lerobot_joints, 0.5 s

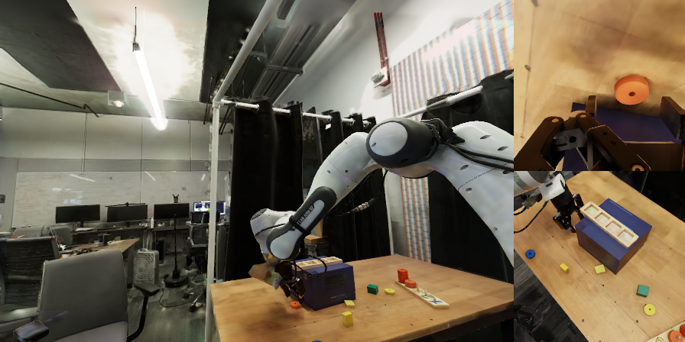R joints -1 27 18 -106 -40 122 118, 623 80 35, 7 -40 -91, 98 19 -1, 60. Camera -67 520 395, 90 -41 14, -41 -91 -4
{"j1.pos": -1.3, "j2.pos": 27.1, "j3.pos": 18.2, "j4.pos": -105.9, "j5.pos": -39.9, "j6.pos": 121.8, "j7.pos": 117.9, "grip.pos": 72}

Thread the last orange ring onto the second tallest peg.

{"j1.pos": -1.5, "j2.pos": 30.0, "j3.pos": 17.3, "j4.pos": -104.8, "j5.pos": -41.2, "j6.pos": 124.3, "j7.pos": 118.6, "grip.pos": 72}
